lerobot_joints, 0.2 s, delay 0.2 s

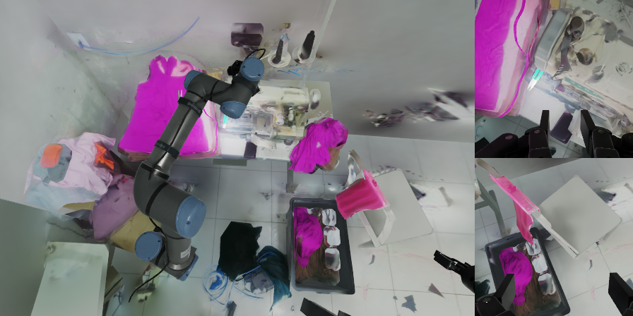R joints -73 -55 -112 -76 83 15, 378 -536 409, 47 1 -88, -1 -100 -1, 88. L joints -94 -113 -57 -89 104 -50, 694 354 392, 22 21 -95, 72 -70 1, 32. Camera 100 116 1325, 34 14 -93, 39 -92 0
{"right_j1.pos": -73.4, "right_j2.pos": -54.9, "right_j3.pos": -112.2, "right_j4.pos": -75.6, "right_j5.pos": 82.9, "right_j6.pos": 14.7, "right_grip.pos": 100, "left_j1.pos": -94.0, "left_j2.pos": -112.6, "left_j3.pos": -57.0, "left_j4.pos": -88.5, "left_j5.pos": 103.6, "left_j6.pos": -49.5, "left_grip.pos": 36}

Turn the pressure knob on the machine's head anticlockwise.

{"right_j1.pos": -73.4, "right_j2.pos": -54.9, "right_j3.pos": -112.2, "right_j4.pos": -75.6, "right_j5.pos": 82.9, "right_j6.pos": 14.7, "right_grip.pos": 100, "left_j1.pos": -91.3, "left_j2.pos": -117.4, "left_j3.pos": -43.3, "left_j4.pos": -100.4, "left_j5.pos": 101.1, "left_j6.pos": -51.1, "left_grip.pos": 42}
